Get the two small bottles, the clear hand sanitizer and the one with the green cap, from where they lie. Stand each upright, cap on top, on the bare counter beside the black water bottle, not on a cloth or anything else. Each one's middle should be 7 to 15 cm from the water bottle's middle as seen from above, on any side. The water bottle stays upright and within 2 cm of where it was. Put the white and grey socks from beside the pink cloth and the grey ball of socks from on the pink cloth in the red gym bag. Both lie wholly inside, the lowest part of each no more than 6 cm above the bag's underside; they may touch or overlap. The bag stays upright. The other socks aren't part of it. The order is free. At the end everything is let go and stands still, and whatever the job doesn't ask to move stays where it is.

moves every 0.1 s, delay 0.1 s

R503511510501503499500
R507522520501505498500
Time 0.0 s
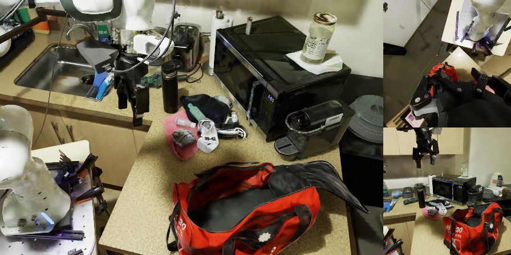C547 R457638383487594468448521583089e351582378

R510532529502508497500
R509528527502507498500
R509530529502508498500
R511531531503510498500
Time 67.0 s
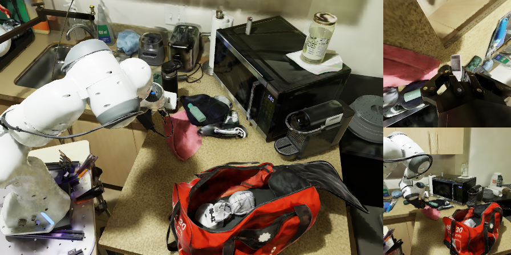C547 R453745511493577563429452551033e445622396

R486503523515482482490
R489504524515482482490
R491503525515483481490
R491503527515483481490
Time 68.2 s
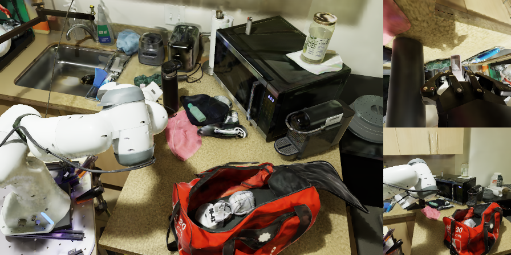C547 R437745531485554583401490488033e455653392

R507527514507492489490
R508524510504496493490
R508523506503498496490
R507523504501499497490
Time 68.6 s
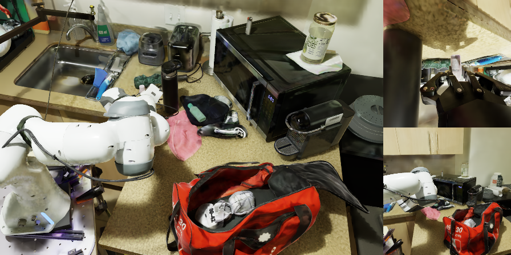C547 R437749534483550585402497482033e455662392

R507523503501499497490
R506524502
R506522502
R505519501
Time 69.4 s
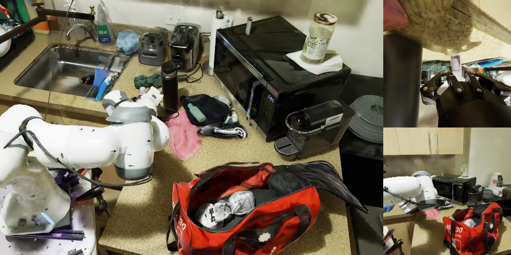C547 R438752535483550585402498481033e455667391

R505513501
R503509501
R501505502
R500501501
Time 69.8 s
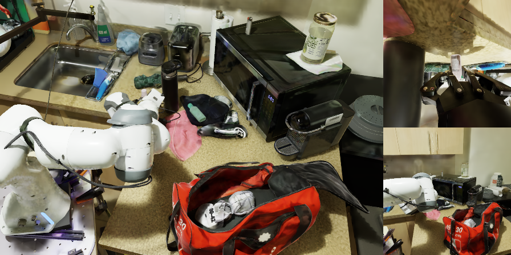C547 R439755535483550585402500481033e455669391

R500501501
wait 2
R500502500
R500503500
R500503500499500500526
R500503500499500500526
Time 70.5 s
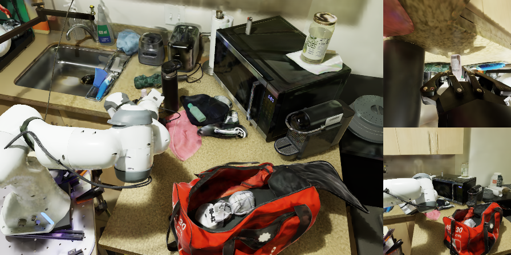C547 R439755535483550585402500481033e454670392

R500503500499500500525
R499501500499500501517
R499499499500500501507
R500498499
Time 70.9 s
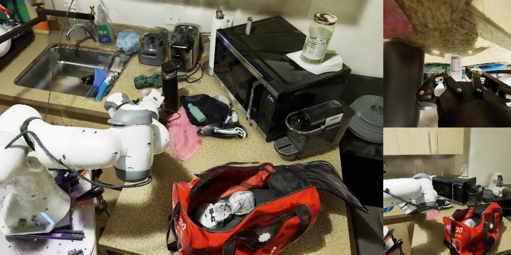C547 R439756535483550585402500480059e454670392

R500498499
R500498499
R500498499
R500498499
R500498499
R500498499
R501495494
R501492489
R505480472
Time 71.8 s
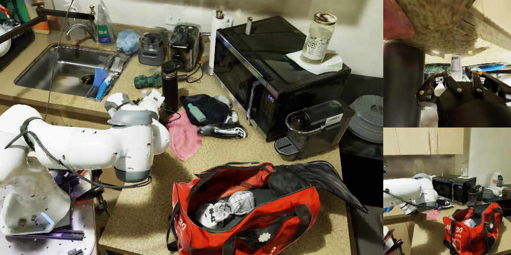C547 R440756534483550585402500481059e455669390

R509469457
R517469449494497497500
R522474446489494494500e499431465
R523481450485492492500
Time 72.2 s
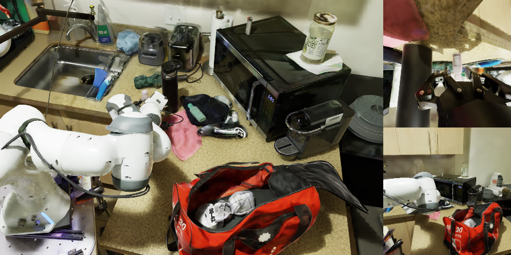C547 R445750524484551585402499482059e455663381

R524486455482491492500
R525489458480491492500
R524491463481492493500
R529491465479492492500
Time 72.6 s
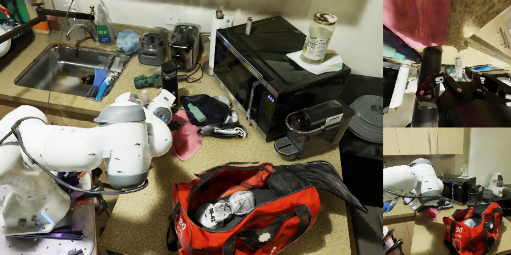C547 R454748513481564575404503473059e454647375

R534491468477492492500
R542491475476492491500
R549489482475492490500
R540490492481495491500
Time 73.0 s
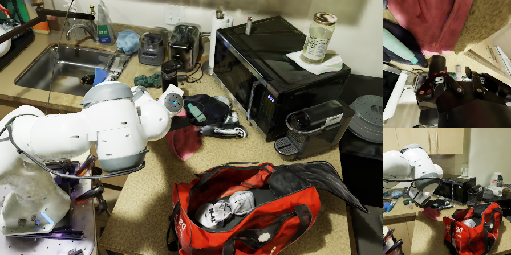C547 R463746504478578559407503463059e450633378

R542490501482495491500
R544494504482495491500
R544497505483496492500
R550496509483496492500
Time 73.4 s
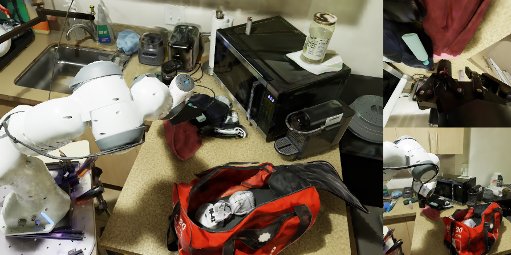C547 R474744503480587544410502455059e448626386

R552494513483496492500
R552494515484496492500
R542494514488498492500
R538495514490498493500
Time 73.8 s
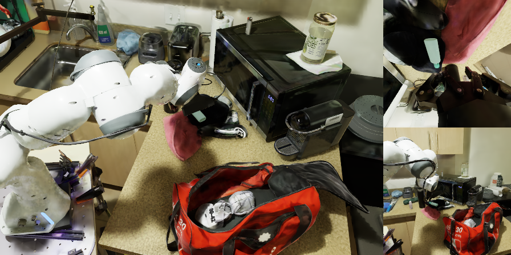C547 R485742507482593531413500451059e446625395

R533498512491499493500
R532499510491499494500
R530500511492499494500
R526501511494499495500
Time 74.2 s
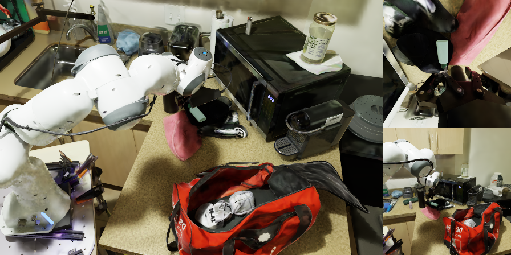C547 R491741509484596524414499449059e446626402

R524503511495499495500
R522504509495499495500
R521504509495499495500
R521503509496499495500
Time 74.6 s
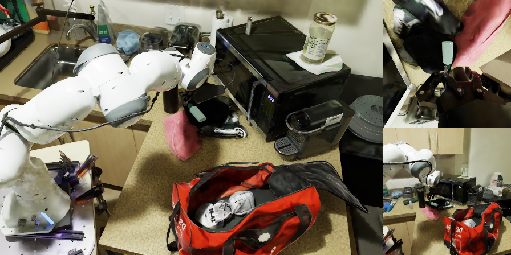C547 R495740510485597520415498448059e446628405

R520502509496499495500
R517503508497499495500
R515503506497499495500
R513503505498499496500
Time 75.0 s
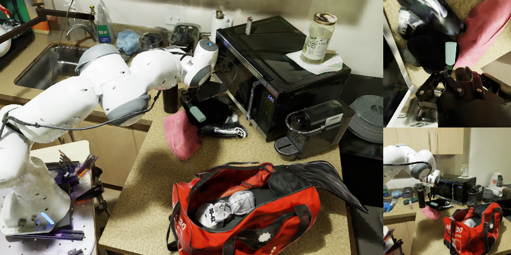C547 R497740511486597519415498447059e446630408

R512503504498500496500
R511503504498500496500
R510502504498500496500
R508502504499500497500
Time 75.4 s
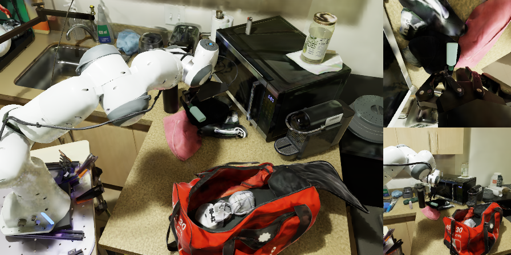C547 R499741512488598518415499447059e446630409

R505501503
R503501501
hold
hold
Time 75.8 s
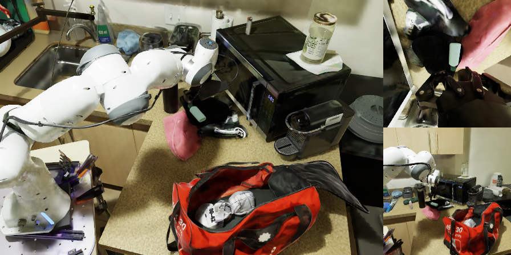C547 R500741513489598517415500447059e445631410

hold
hold
hold
R499513500
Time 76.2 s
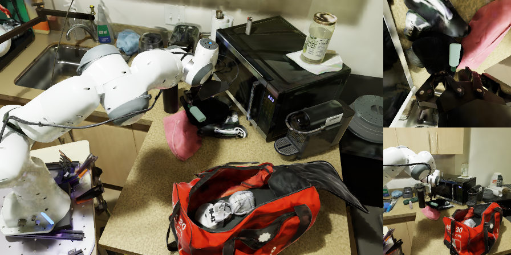C547 R500742512489598517415500447059e446632410

R499524499
R499531500
R500532502
R501527505
R503522506
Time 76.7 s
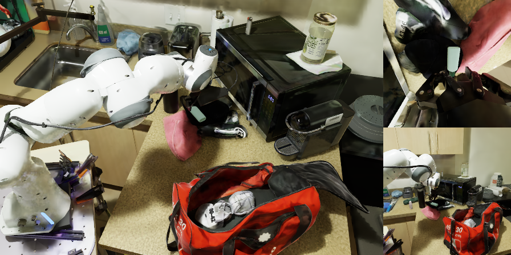C547 R499750511488598515415498447059e447635411

R503516507
R504513506
R504511506
R504509506
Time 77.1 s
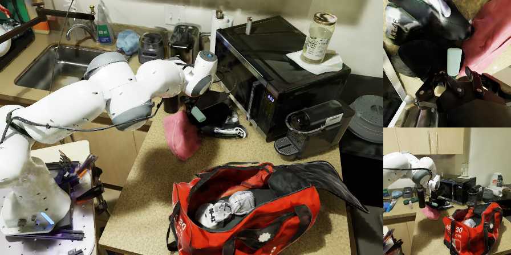C547 R499755511488598515415498447059e447639412

R504509506
R504510506
R504508505
R504505505
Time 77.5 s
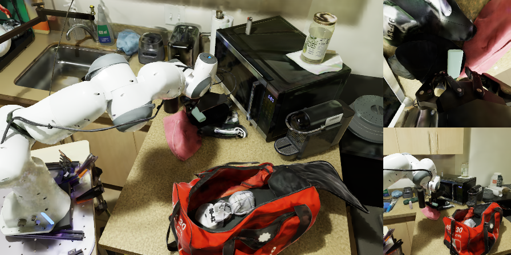C547 R499757511488598515415498447059e448640412

R504503505
R504501505
R503500505
R502501504
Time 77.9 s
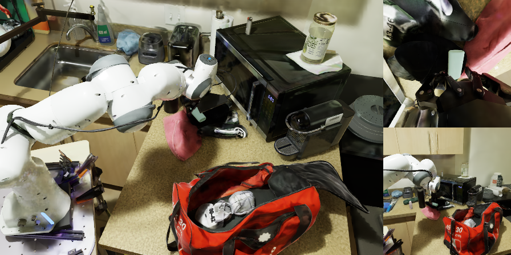C547 R499758512489598516415499447059e448641412

R501501503
hold
hold
hold
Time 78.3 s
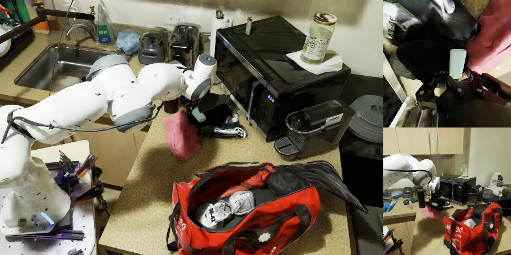C547 R500758512489598517415500447059e448641413

hold
R500499499500500500460
R500499499500500500460
R500499499500500500460
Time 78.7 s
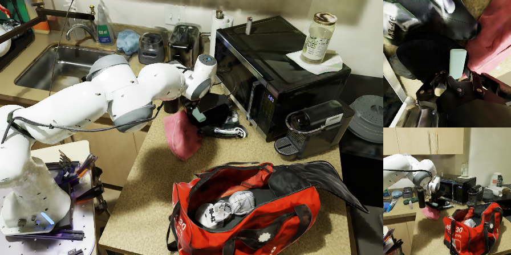C547 R500758512489598517415500448045e448641413

R500499499500500500460
R500499499500500500461
R500499499500500500461
R500499499500500500461
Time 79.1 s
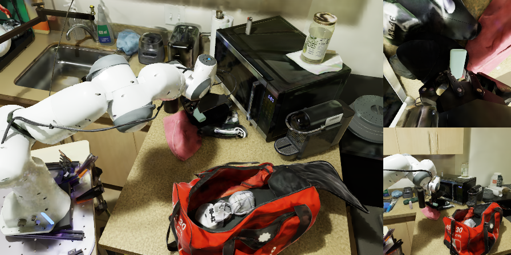C547 R500758512489598517415500448040e448641413

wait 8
R499493500
R499487500
R486476488499503500490
R471467476499506500490
R459471466499508500490
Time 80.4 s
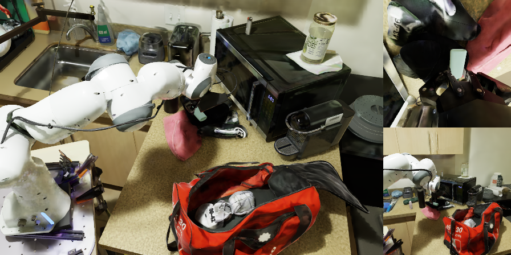C547 R500755512491598518414501449040e447637411

R451478459498508501490
R448486455498508501490
R456491464498506501490
R457493466498505501490
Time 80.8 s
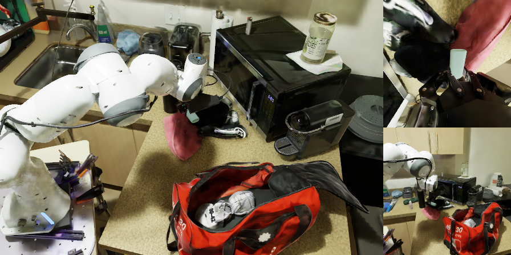C547 R489751502492598518411501454040e445625404

R457494467498505501490
R455494465499506500490
R463493471499505500490
R462494469499505500490
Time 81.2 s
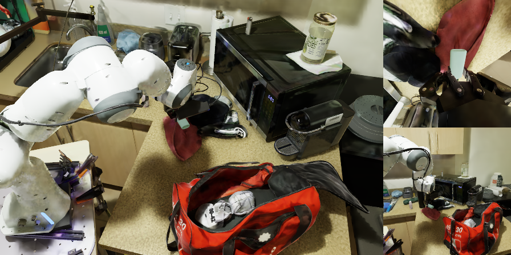C547 R480751493492598518409500458040e441618400

R461494468499505499490
R458495466499506499490
R465495472498505499490
R465498470498506499490
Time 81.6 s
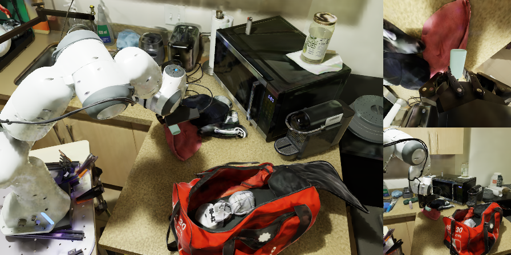C547 R470752486492598518408500461040e438611397

R465501469498507499490
R462504465498508499490
R469503471498506499490
R475510476498506499490
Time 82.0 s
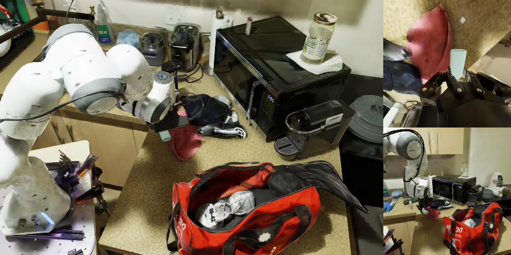C547 R461754478493598518406499467040e435607396

R481515482498505498490
R484519486499505498490
R486517491499505499490
R490515496499504499490
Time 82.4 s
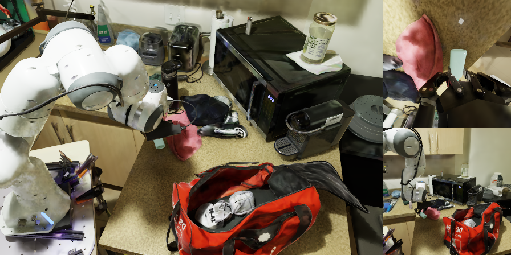C547 R457759472495598517404500470040e433606398

R494514500
R495514502
R495513503
R496513504
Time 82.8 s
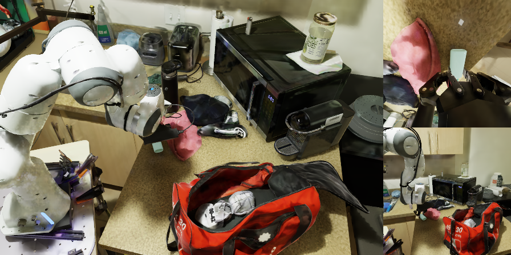C547 R456762471496599516404501472040e433607401

R497513505
R498510505501501501521
R499508506501501501521
R499506506501501501521
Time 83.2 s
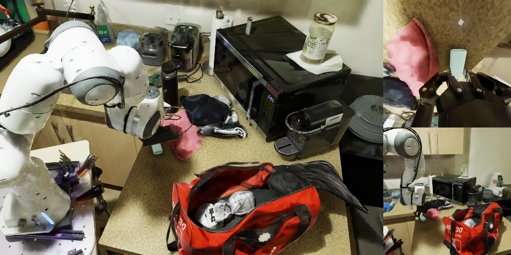C547 R455764471496599516404501472047e434608402

R499506506500501501513
R499505506
R498506505
R498505505
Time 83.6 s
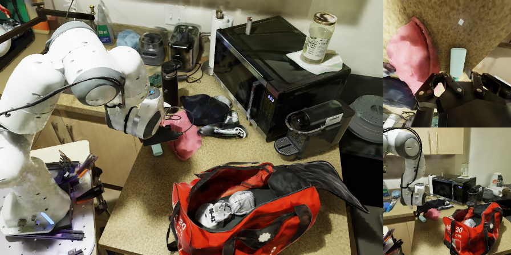C547 R456764471496599516404501472061e434609402

R498504504
R499502503
hold
hold
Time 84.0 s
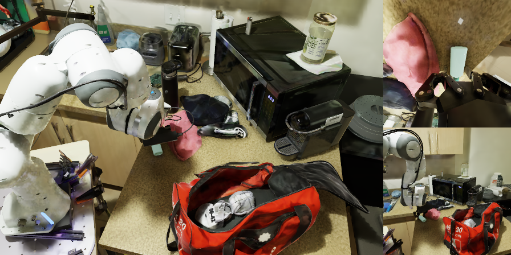C547 R455765472495598517404500473061e435610403

hold
R500498498493499498500
R500497497485499496500
R501495497479500494500e471485539
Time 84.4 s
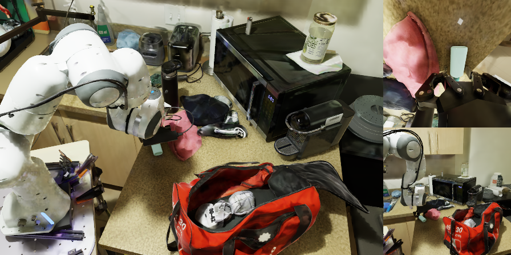C547 R455766472495599513404499472061e434610406

R503492497476500492500
R503490497475500491500
R504490496475500491500
R505491494476501491500
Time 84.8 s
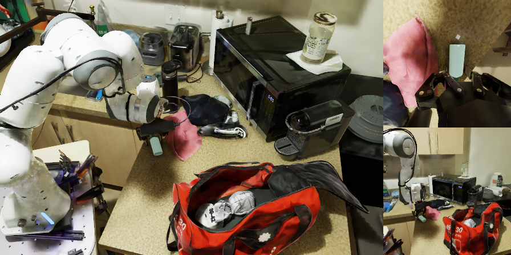C547 R454766473503599488404499472061e427608416

R506492492476501492500
R506494492476501492500
R506497493476500493500
R505501495476500493500
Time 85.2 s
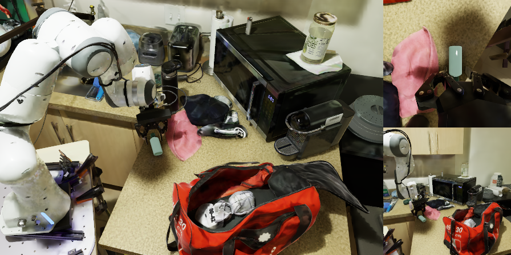C547 R455763471511593465404501472061e422609426

R504505496476500494500
R503507498482500496500
R503507499489501498500
R503506498495501499500
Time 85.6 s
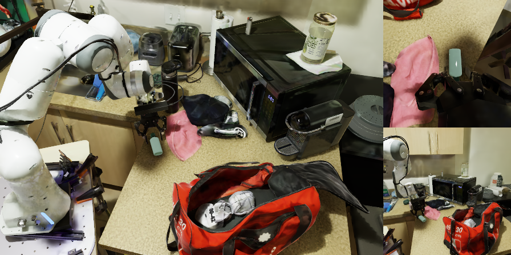C547 R455763471516584448404501471061e419614433

R504503495
R503501494
R501500495
R499500497
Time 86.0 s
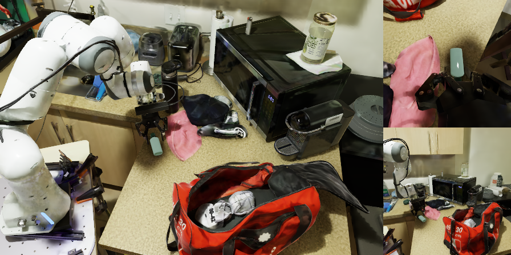C547 R456764470517583447404502472061e420615434

R498500498
R498501499
R498501500
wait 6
R499500500500500501460
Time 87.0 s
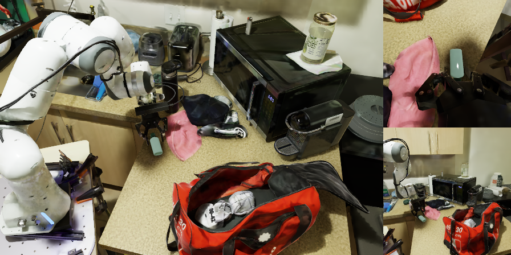C547 R456764470517583446404501472061e420616434

R499500500500500501460
R499500500500500501460
R499500500500500501460
R499500500500500501461
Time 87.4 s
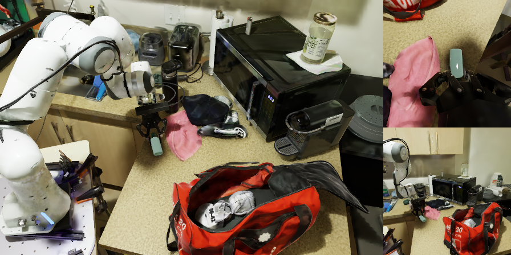C547 R456764470516583446404501472040e420616434

R499500500500500500461
R500500500500500500461
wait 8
R500494500
R500488500
R499478502509501502490
R499468504517501504490
